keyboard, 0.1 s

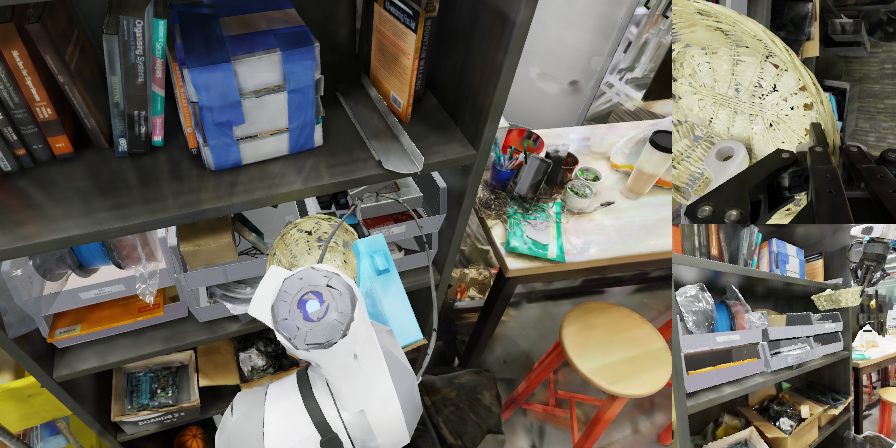R -5 641 355, 5 89 45, 32 41 -85, 6. Camera 1329, 0 75 66, 100 0 0

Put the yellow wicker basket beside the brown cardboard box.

> a5 f3 w2 i1 x6
